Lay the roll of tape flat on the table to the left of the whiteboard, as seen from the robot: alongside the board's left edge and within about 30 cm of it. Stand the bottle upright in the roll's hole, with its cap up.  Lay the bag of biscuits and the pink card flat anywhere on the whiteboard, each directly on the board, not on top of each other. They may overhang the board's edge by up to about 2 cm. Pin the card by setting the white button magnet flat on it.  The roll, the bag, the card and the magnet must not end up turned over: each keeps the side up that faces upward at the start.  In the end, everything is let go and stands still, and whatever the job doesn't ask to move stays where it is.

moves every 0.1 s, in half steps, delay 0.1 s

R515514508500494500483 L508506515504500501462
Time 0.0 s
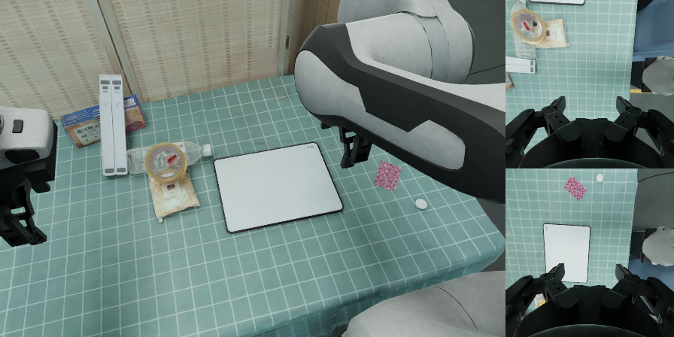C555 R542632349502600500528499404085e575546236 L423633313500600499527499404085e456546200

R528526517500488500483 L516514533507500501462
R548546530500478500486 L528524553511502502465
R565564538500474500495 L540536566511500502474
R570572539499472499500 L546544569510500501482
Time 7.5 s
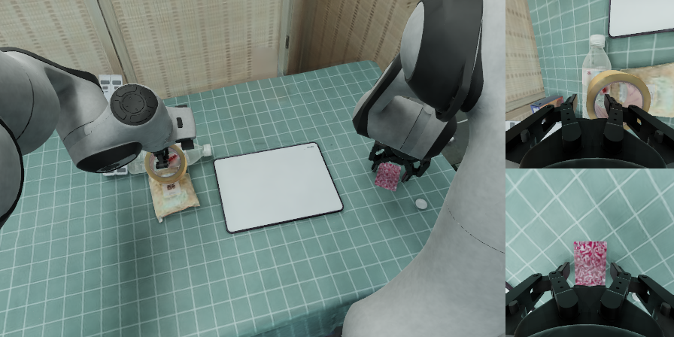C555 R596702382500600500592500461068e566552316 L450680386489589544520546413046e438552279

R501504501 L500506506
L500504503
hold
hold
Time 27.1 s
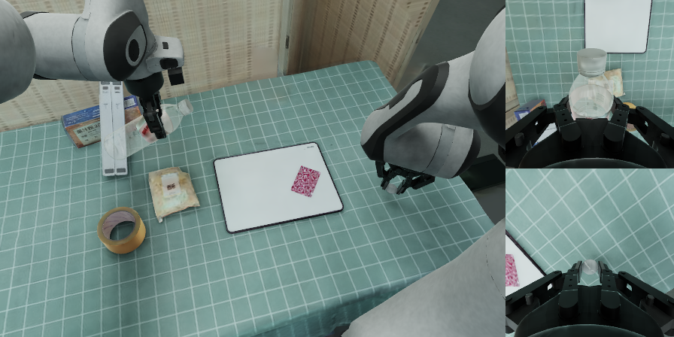C555 R589690365499600500593500463027e569541293 L454656382509600498522496403062e437548273

R412498522 L455468416519498455490
R412498522 L455478416519498455490
R413498524 L455490416518496457490
R415498525 L454496411518496457490
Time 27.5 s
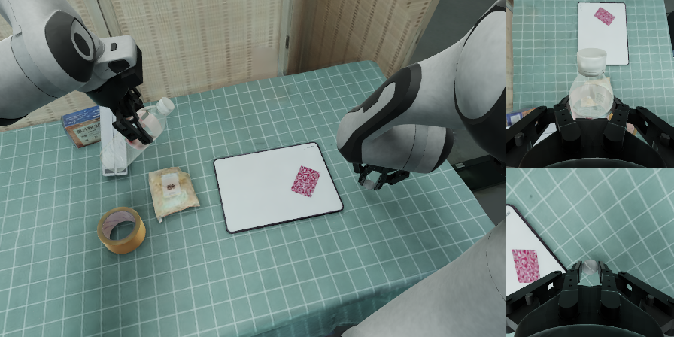C555 R576690367499600500593501463027e566541293 L449650373536593505521497402062e439543261

R415498528 L452502407516496455490
R415498531 L451504406516496455490
R415500531 L451508406516496455490
R415502534 L452508407516494455490
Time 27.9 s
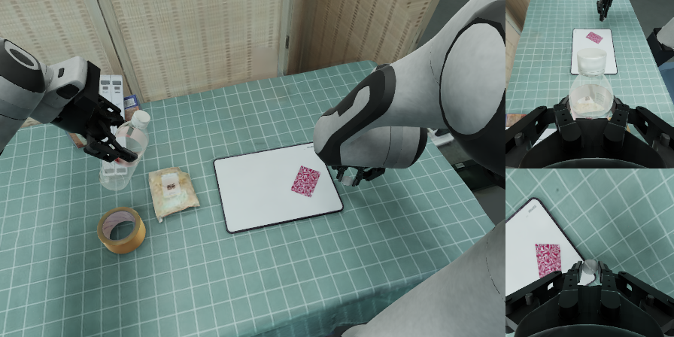C555 R562690369499600500593501463027e563541294 L444649361559580510520497402062e439541255

R418506533 L455508410516494455490
R425508532 L459508417515494457490
R445512528 L469506436514494467490
R456514525498504496490 L475508450512492473490
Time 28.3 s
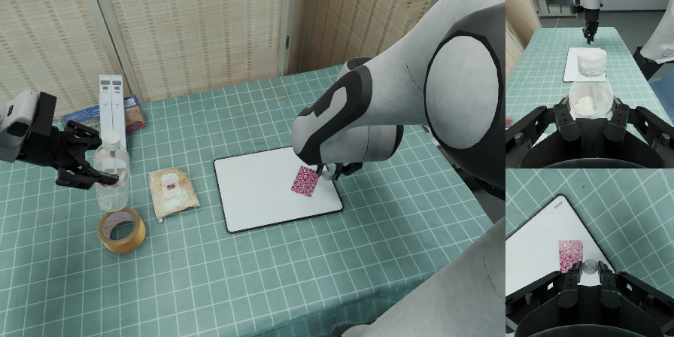C555 R550688372499600501593501464027e560542294 L438650349576564514520498402062e436541254

R466514523497506497490 L480508460510492474490
R470514521 L483508465510494477490
R473512521 L482508470508494480490
R477512519 L483508474508492483490
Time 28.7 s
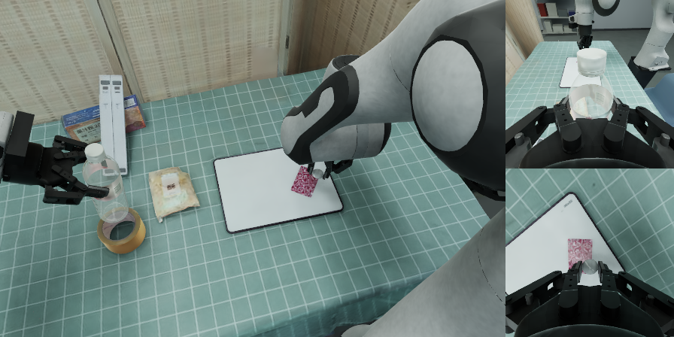C555 R546688373500600501593501463027e559542295 L436650344583554515519498402062e433541254

R475512518 L485508478508492485490
R475514518 L486508479506492487490
R474514517 L485508478506492487490
R474514517 L485508478506492487490
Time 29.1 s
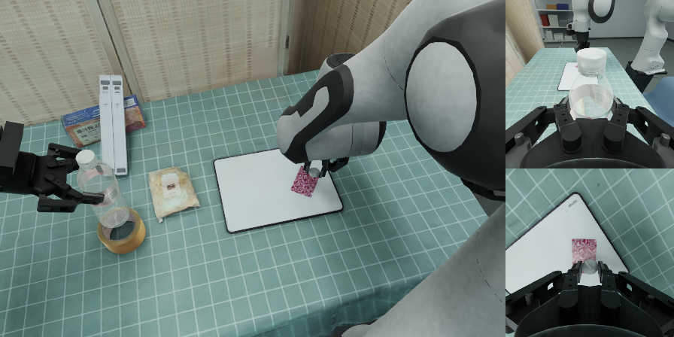C555 R544688374500600501593500463027e558542296 L434651340587547516519498402062e429542255

R478512515 L486506482507492490490
R484512515 L490506488505492494490
R487512515 L493506493504492496490
R489512515 L494504495504492498490
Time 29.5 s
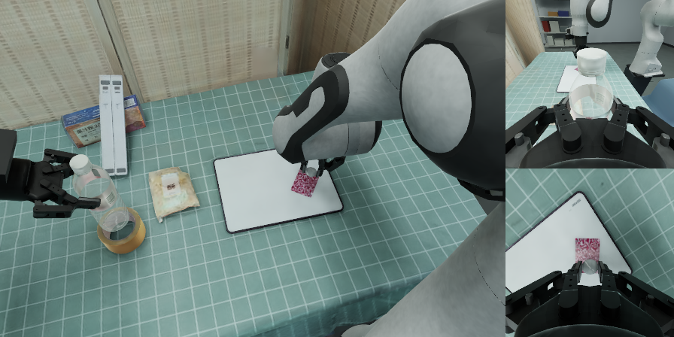C555 R542688374500600500593500463027e557543296 L433651338589543517519498402062e427543255

R489512515 L494504495504492498490
R488514513 L494504495504492498490
R491512510 L494504495504492498490
R495510509 L495504493503494500490
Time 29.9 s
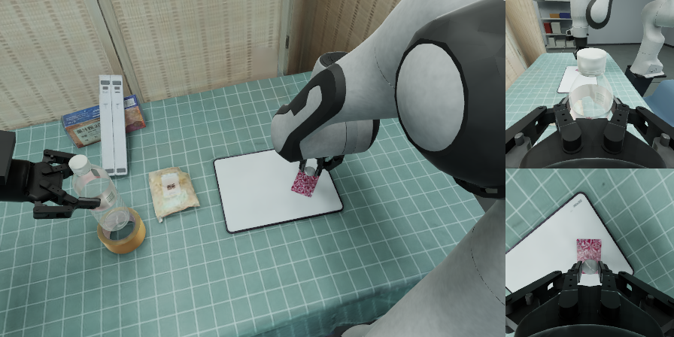C555 R541689375500600500592500462027e556543297 L433651338589542518521499402062e427543255

R500506506 L498504496
R503502503 L499502499
R504498501
R503496500
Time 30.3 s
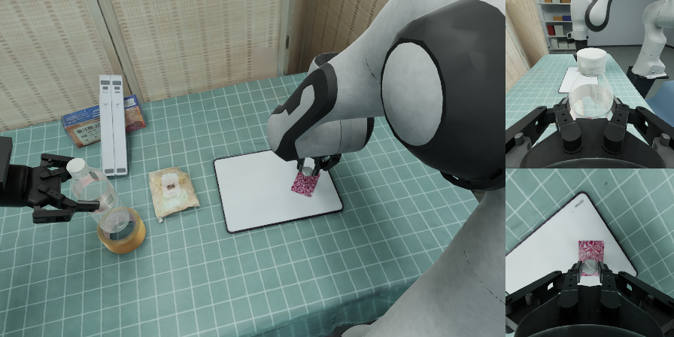C555 R540691376501600499592499461027e555544299 L432652338589541520522500403062e427543255

R501496499
R500496497
R500496497
R500496497
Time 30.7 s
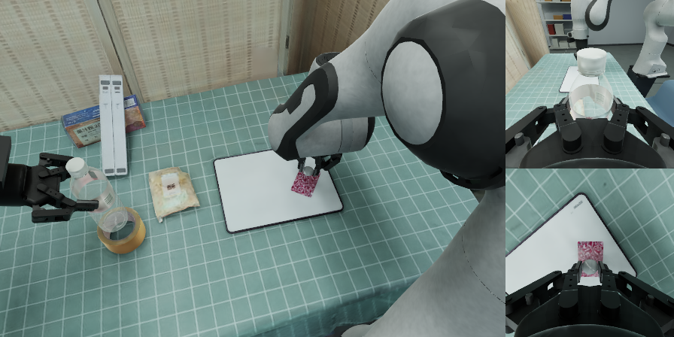C555 R541691376501600499592499461027e555544299 L432651338588542521523501403062e427543255

R500496497 L504502501
R500496497
R500496497
R500496497
R500496497
R501498496
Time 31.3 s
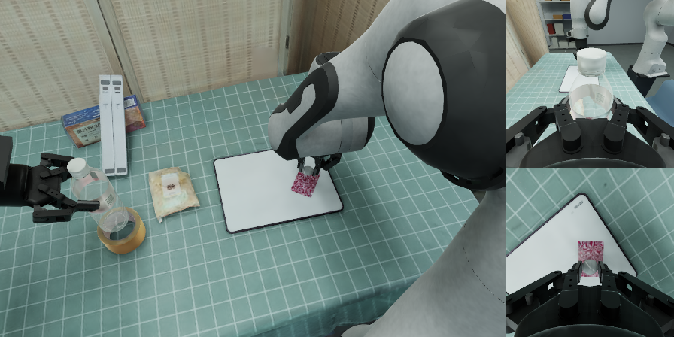C555 R540690376500600500592499461027e555544299 L432651338588542521523501403062e428542255

R501498496
R501500496
R501500496
hold
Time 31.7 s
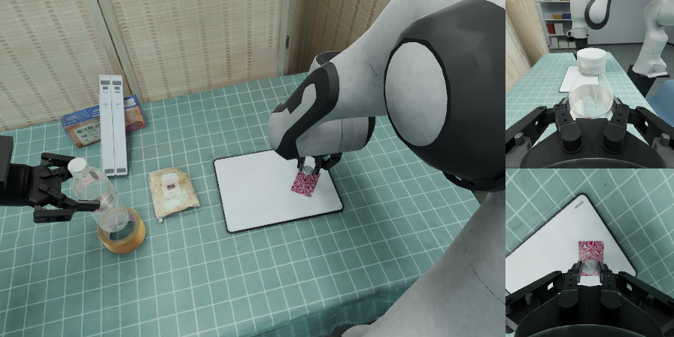C555 R540690376500600500592500461027e555544299 L432651338588542521523501403062e428542255

hold
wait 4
R501506501 L499504501
R501510501 L500508500
R501518501 L500516500
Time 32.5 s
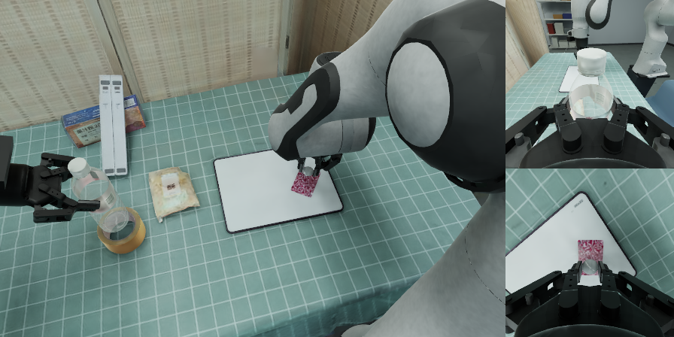C555 R540690376500600499592500461027e555544299 L432652338588542521523500403062e428542255

R501526501 L500522500
R500534503 L501534499
R500540506 L500542500
R499544510 L500552500
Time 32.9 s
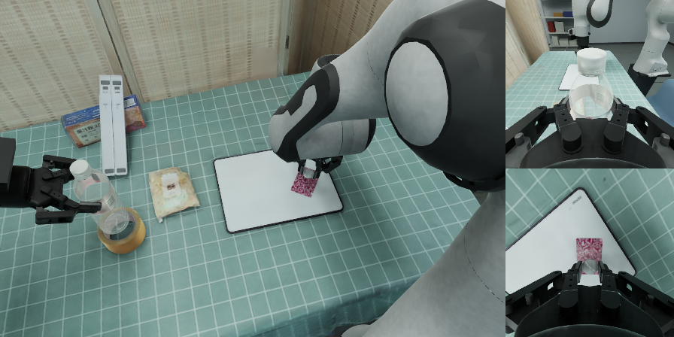C555 R541691374500600498592499462027e555544299 L432654338588543521523499403062e427543255

R501544511 L500558500
R499536513 L500548500
R501532514 L500544500504504498490
R499526516 L497538500504504498490
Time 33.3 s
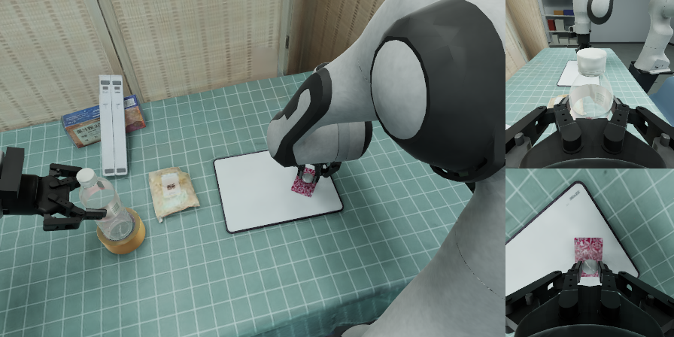C555 R541695374500600498592499462027e553545302 L433661338588543521524498403062e423545258

R499524516 L497534500504504498490
R498522517 L496530502504504498490
R498522517 L496526502504504498490
R498522517 L496526504506504497490
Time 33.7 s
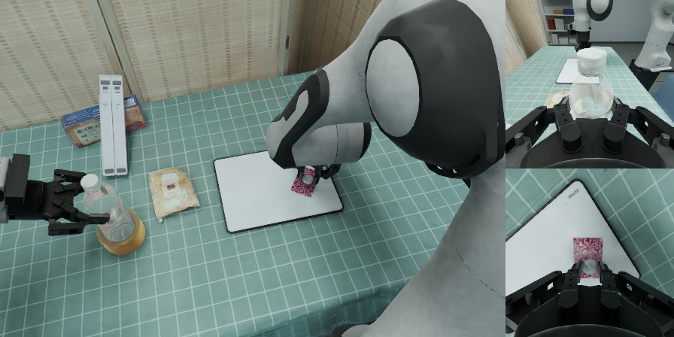C555 R541696374500600498592499462027e553546303 L433665337588543521524498403062e421546260

R498522517 L496526504506504497490
R498522517 L496526504504502498490
R498522517 L495522506504502498490
R498520517 L495516506506502500490
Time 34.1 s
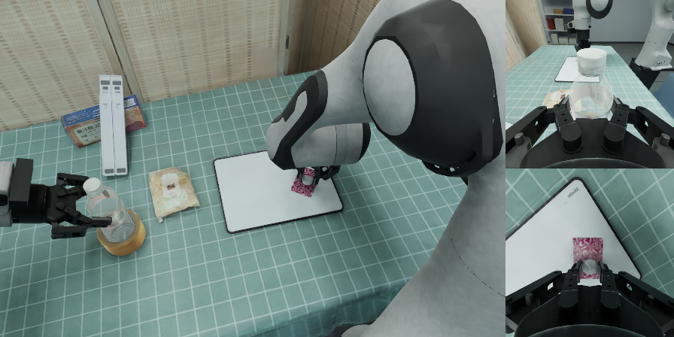C555 R541697374500600498592499462027e552546304 L433668337588543521524498403062e419547261

R499518518 L495510506507504498490
R499516518 L495506506507504498490
R499516518 L495506506507504498490
R498514517 L495506506504502498490
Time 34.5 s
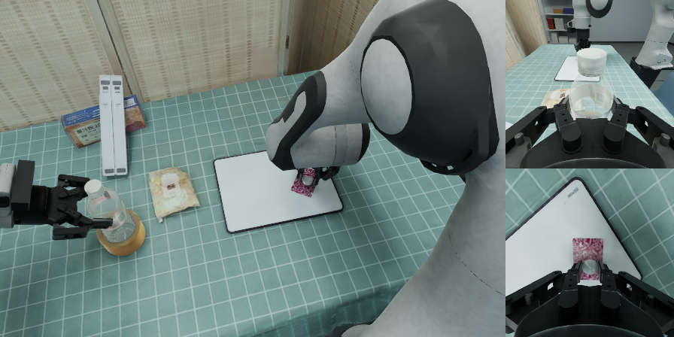C555 R541698374500600499592500462027e552547304 L433669337588543521524498403062e419548262

R498512511 L495506506
R498508509 L496504504
R499502504
hold
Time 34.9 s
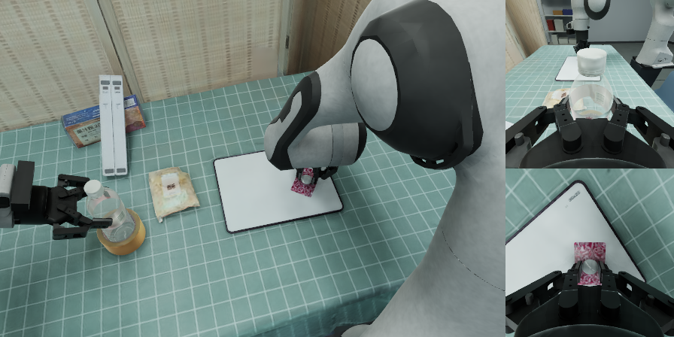C555 R541699376500600500592500461027e551548306 L432670338588542521523500403062e418548263

hold
L500496497
L500496497
L501496496
L501496496
L501496496
L501496496
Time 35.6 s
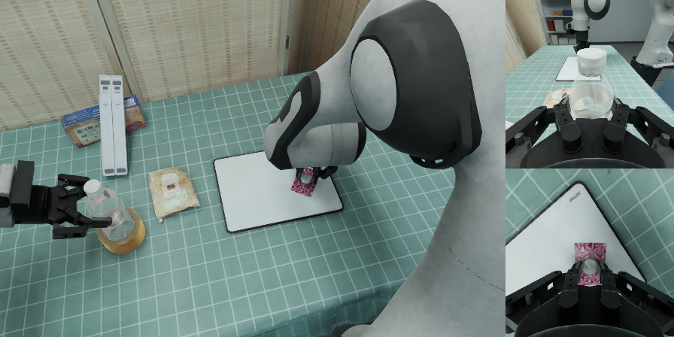C555 R541699376500600500592500461027e551548306 L432670338588542521523500403062e417549263

L500496497
R501500499500500500540 L500498497500502500523
R501500499500500500540 L500498497500502500523
R501500499500500500540 L500498497501502501523
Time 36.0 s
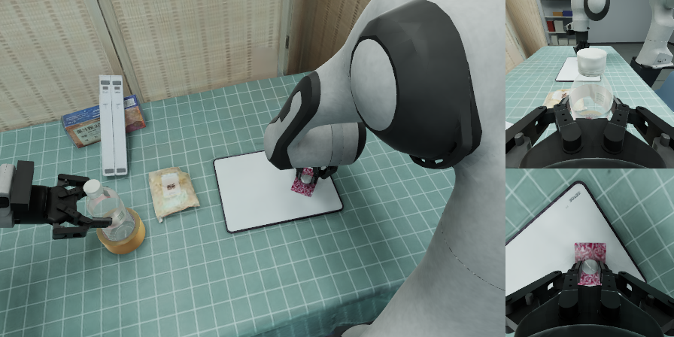C555 R541699376500600500592500461027e551548306 L432669338589542521523500403062e417549263

R500498500501500501540 L500500497501500501517
R499496501503500500540 L500500497500500500509
R499494501501500501533
R499494499501500501525
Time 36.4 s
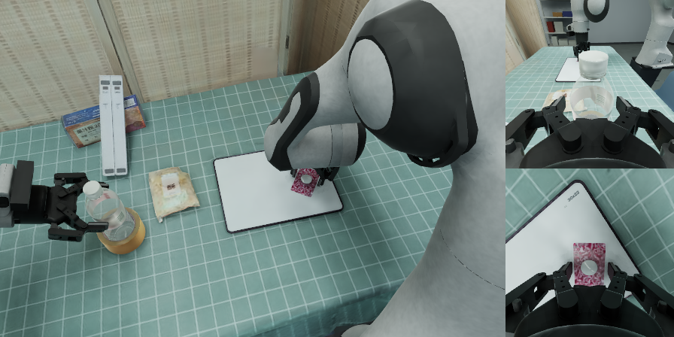C555 R541700376500600500592499461064e550548307 L432669338589541521523500403085e417549263

R499494499500500500516
R499494499500500500508
R498496496
R498496496
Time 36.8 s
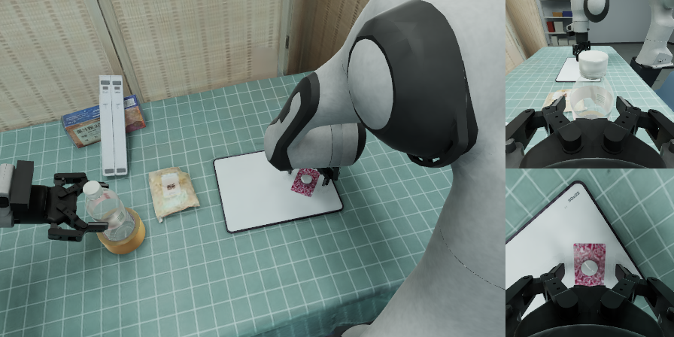C555 R541700376500600500592500461085e550548307 L432669338589541521523500403085e417549263

R498496496
R498496496
R500496497
R498496496
R500498494
R500478494 L494498497
R501458496 L490494496
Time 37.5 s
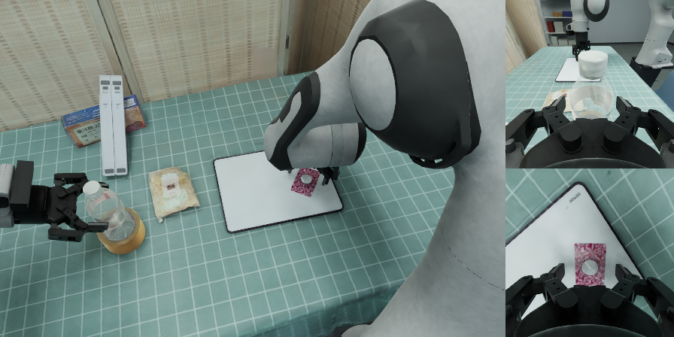C555 R541699376500600500592500461085e551548306 L432669338589541521523500403085e417549263

R484434496500496500500 L483492495
R470418497499494499500 L479488497
R466422496 L479488497
R447444495499490499500 L476488500
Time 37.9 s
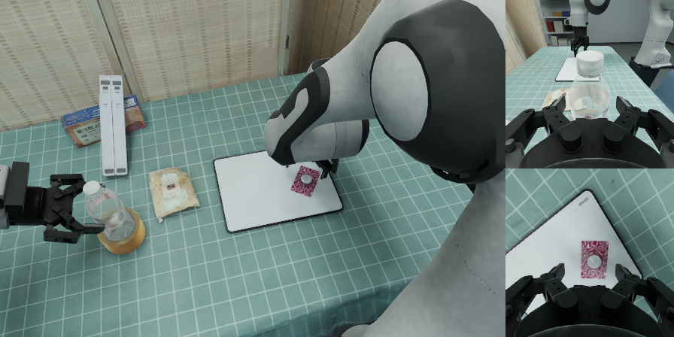C555 R538692377500600501593501464085e553545301 L431668336589542521523500403085e417548263

R433468499499484499500 L475488501
R421488501497480497500 L470486503
R439500504496486496500 L478490504
R435504509496486496500 L475488504
